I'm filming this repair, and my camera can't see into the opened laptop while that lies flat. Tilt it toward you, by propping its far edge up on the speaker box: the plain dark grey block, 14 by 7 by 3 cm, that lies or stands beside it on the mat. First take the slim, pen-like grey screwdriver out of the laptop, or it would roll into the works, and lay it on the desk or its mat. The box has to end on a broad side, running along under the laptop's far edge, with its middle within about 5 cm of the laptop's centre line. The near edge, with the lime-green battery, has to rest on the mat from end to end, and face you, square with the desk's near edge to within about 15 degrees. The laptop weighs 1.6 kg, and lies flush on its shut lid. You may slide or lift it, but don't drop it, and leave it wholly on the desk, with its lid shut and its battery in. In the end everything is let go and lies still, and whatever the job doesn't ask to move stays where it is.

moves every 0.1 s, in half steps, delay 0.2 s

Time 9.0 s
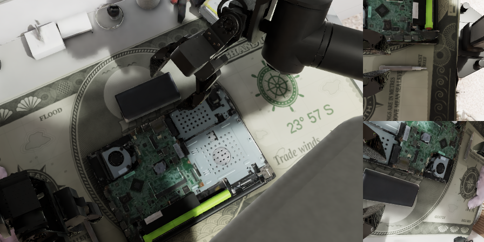C575 R492700316443578475431472567074e605633295 L451704252518598492413512452029e405606191

R609500492536446523492e570464487 L493484572532494470512
R610502494536448523495e556468488 L495490567530494469509
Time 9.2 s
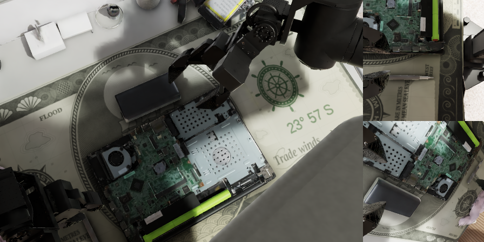C575 R502699314441577474423457546069e614629294 L453701259529596502416527452034e405605191

R600506499536450523492 L493506549528494468512
R591508500537448521495 L494518536528496468508
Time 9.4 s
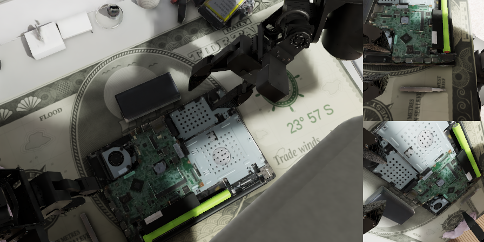C575 R513699312440575472420444523065e619626293 L453700267541590514421542455041e405605190

R559522502537450521493 L495528513522496472510
R532532511534452522495 L494530504518496477506
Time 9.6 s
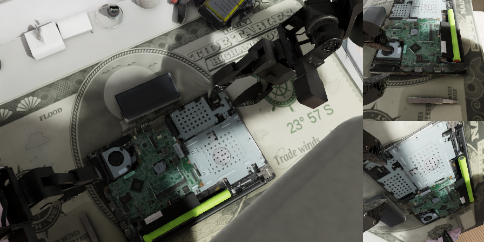C575 R522700311439573469423436499061e622624293 L453701271551582524428557460047e405605190

R509528506524464516495 L494526498512496485506
R498518510517478511500 L495520496508498490500
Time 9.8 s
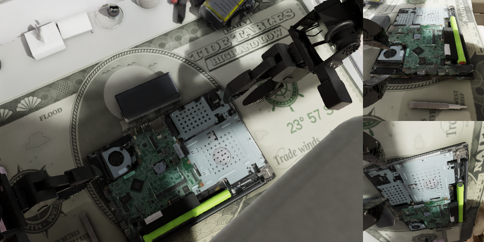C575 R526704311439573467431432477058e621624294 L454703272558575530434566464052e406607189

R496506505508490507500 L498512495
L497508497
